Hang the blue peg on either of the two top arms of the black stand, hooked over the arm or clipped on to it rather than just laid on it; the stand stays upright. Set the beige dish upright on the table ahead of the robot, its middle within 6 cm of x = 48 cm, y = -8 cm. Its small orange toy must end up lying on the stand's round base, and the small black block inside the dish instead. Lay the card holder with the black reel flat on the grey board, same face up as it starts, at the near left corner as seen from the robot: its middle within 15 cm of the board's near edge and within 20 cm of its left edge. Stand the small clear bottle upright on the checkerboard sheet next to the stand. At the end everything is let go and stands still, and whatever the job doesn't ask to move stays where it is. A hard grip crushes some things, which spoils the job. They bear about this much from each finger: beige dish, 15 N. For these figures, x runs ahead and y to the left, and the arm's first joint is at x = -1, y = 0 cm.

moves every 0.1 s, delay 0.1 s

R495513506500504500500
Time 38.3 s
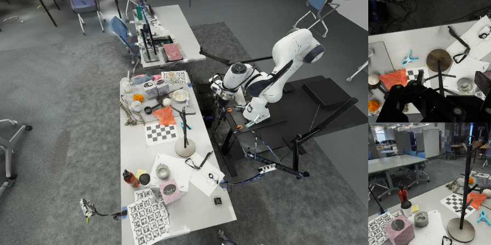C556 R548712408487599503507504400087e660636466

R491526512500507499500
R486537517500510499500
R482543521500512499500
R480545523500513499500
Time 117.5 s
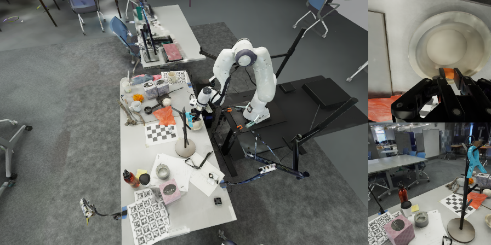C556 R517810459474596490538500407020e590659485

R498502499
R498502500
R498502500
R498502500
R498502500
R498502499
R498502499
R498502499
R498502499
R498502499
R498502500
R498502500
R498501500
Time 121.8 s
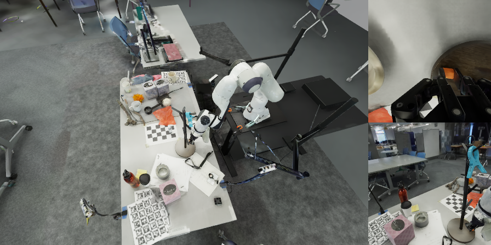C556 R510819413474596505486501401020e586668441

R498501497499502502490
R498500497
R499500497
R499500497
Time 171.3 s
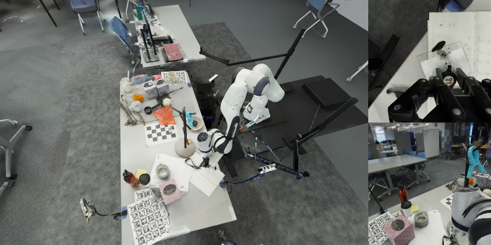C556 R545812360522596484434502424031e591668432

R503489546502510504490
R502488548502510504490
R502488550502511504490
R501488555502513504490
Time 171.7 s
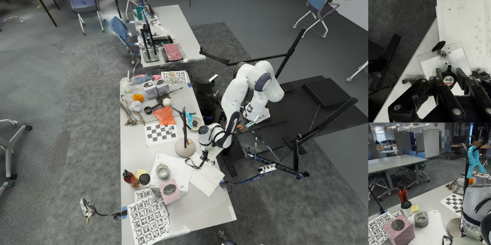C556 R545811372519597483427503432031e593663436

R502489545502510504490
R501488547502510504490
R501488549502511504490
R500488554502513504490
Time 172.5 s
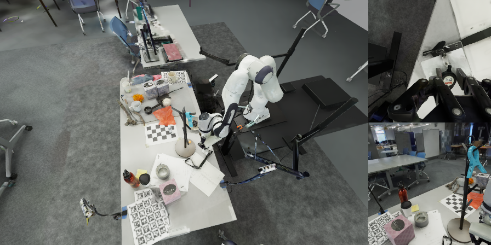C556 R542810395514597482414503450031e595656445

R499489544502509504490
R498489545502510504490
R497489546502510504490
R495490552503512505490
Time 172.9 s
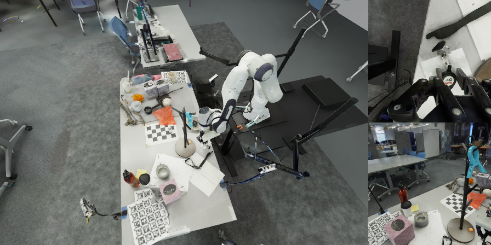C556 R540809406511598482408503460031e596654449

R497490543502509504490
R496491544502509504490
R495490545500509503490
R493491551500509503490
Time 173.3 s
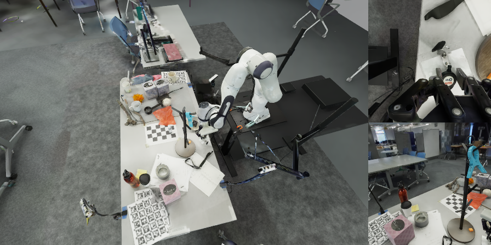C556 R538809418508598482404502471031e597653452

R495491542500506503490
R494491544500506503490
R494492545500506503490
R492492549500507503490
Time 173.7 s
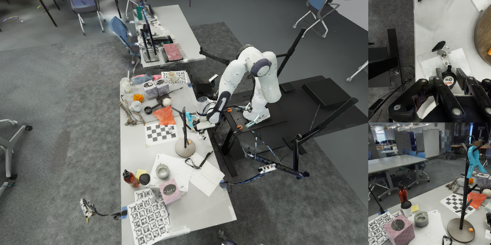C556 R534809429506598480402502481031e596652457

R495492541500505503490
R494492542500505503490
R492492543500506503490
R489493547500507503490
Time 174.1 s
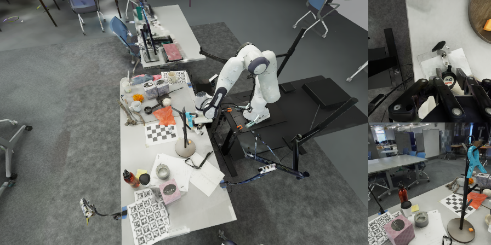C556 R531809440503598479401501489031e595652461

R491493538500505502490
R488493539499505502490
R486494540499506502490
R484495544499507501490
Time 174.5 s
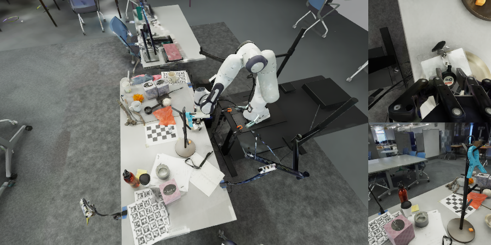C556 R528809451500598479400500498031e595652465

R488497536499505501490
R487499537499505501490
R485501538498506501490
R483501544498507501490
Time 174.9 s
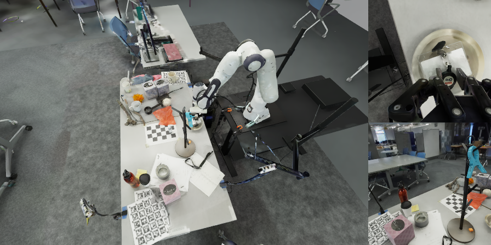C556 R523808462498597478400499507031e594653469

R486501536499505501490
R485501538499505501490
R484502539499506500490
R482502543499507500490
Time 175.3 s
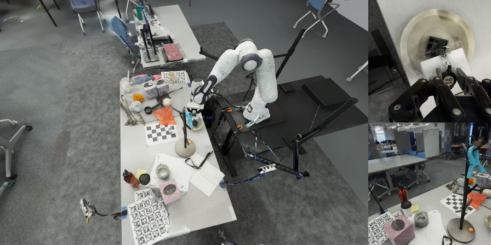C556 R519808473496597477401499515031e592655473

R486501535499506500490
R485502537499506501490
R484502538499507501490
R482502543499508501490
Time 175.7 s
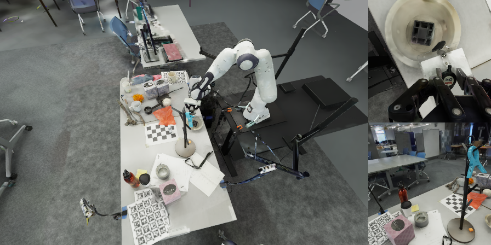C556 R514808483494597476403500523031e590657477

R486501535499506500490
R485501538499507500490
R484502539499508500490
R482502543498510500490
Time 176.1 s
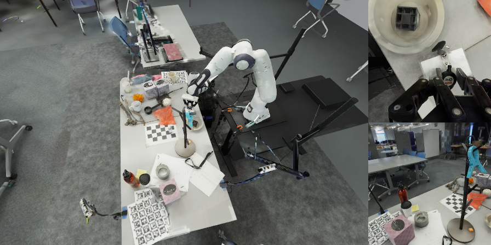C556 R510809493492597475405500530031e588660481

R485502535499508500490
R487507532499507500490
R489511527499506500490
R490513523500506500490
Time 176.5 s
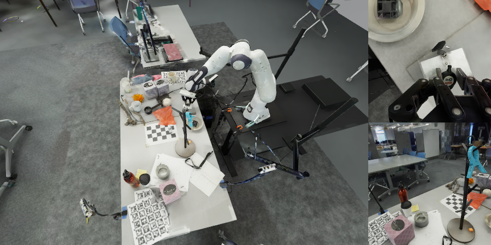C556 R506810503489596474407500537031e586663484

R491512521500505500490
R494512515500503499490
R496512511
R498511507
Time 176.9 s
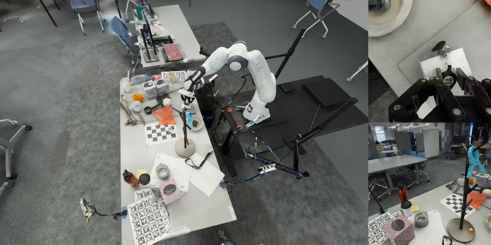C556 R504814508488596474409500541031e583667487

R499510506
R499509506
R499508506
R499508506
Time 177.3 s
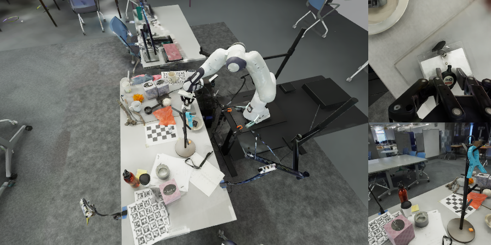C556 R503817508489596474409501541031e581669488

R499505506
R499503506
R499501506
R499499506
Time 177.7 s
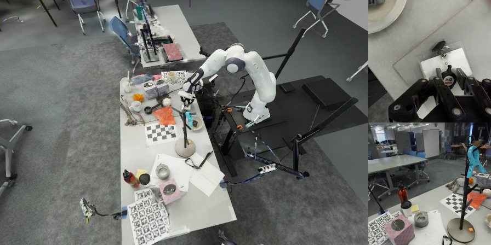C556 R503819508490596473409502542031e580671488

R499499505
R500499504
R500499503
hold
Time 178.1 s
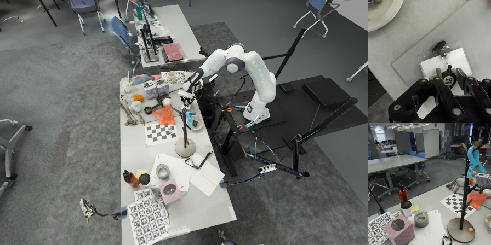C556 R503819509489596474409501542031e580671488

hold
hold
hold
hold
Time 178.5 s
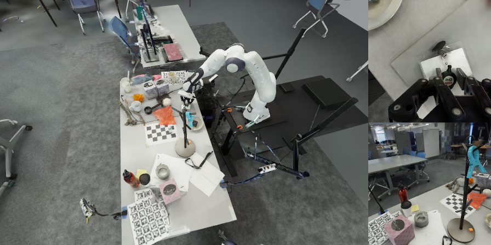C556 R503819510489596474409501542031e580671488

R502500499
R502500499
R502500499
R502500499
R502500499
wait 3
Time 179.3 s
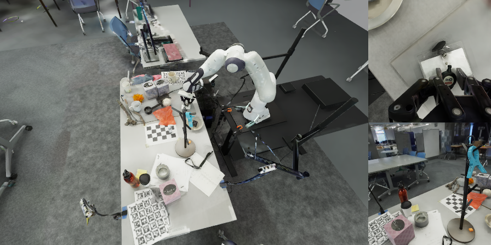C556 R503819510489596474409501542031e580671488

hold
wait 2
R500499499500500501515
R500499499500500501515
R500499499500500500515
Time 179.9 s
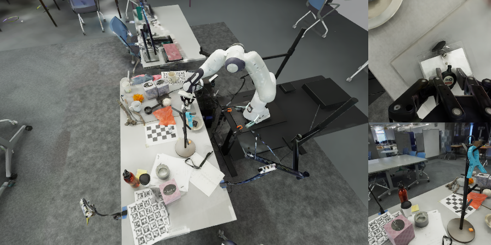C556 R503819510488596474409500542034e580671488

R500499499500500500509
R500498500
hold
hold
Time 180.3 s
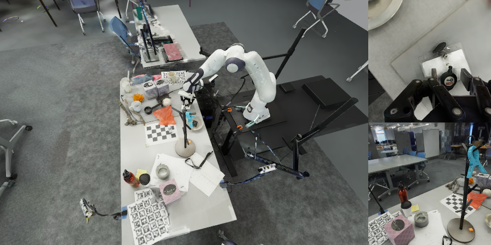C556 R503819509488596475409500542046e580671488

hold
hold
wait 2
R503485504
R505468508
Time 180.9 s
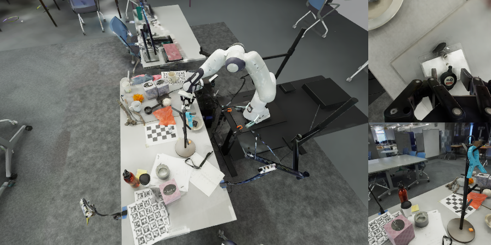C556 R503819509488596475409500542046e581670488

R506452511
R509440512
R511433510
R512431507500501497500
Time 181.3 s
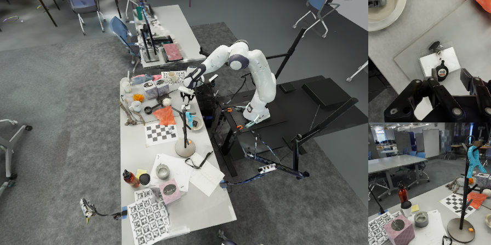C556 R503807513486596475409497541046e586664487

R511451502500501497500
R510472499500501496500
R509491498500501496500
R508502499500501495500
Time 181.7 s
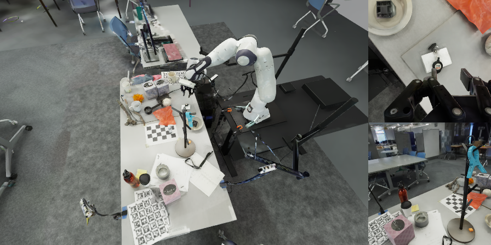C556 R504791514485595474409497541046e594655485

R506505501501501496500
R504504502501501496500
R501502502501501497500
R499502502
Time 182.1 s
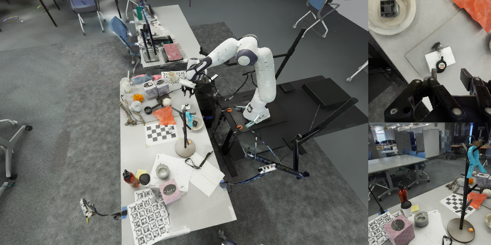C556 R506792513487596475409499542046e594655485

R498501502
R497501502
R496501502
R496501501
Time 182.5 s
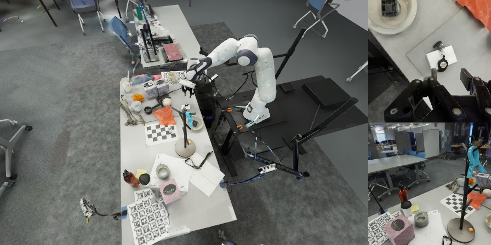C556 R506792513489596475409500542046e594655484

R496501501
R497501501
hold
hold
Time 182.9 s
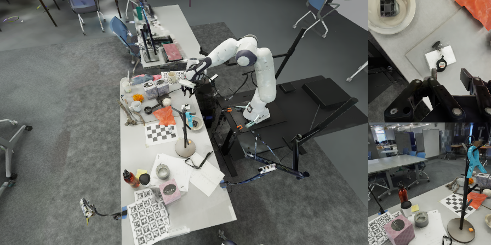C556 R505792514488596475409500542046e594655484

hold
hold
hold
hold
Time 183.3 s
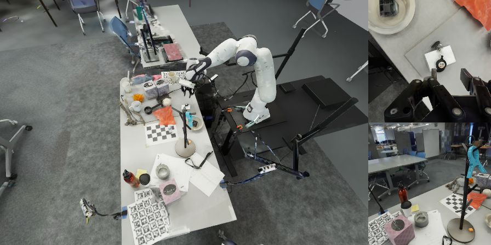C556 R505792514489596475409500542046e593656484

hold
hold
hold
hold
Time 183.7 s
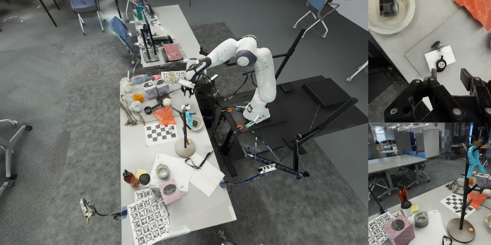C556 R505792514489596475409500542046e593656484

hold
hold
hold
hold
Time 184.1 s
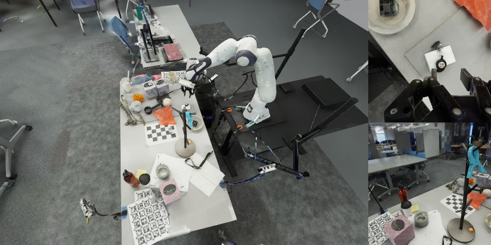C556 R505792514489596475409500542046e593656484

done
